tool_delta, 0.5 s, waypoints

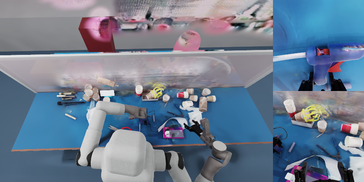R 408 920 238, -29 58 76, 94 3 33, 70. L 104 1163 312, 24 97 -3, 11 0 99, 33. Camera 1180, 0 87 49, 100 0 0

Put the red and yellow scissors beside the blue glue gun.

L500500501500500500518
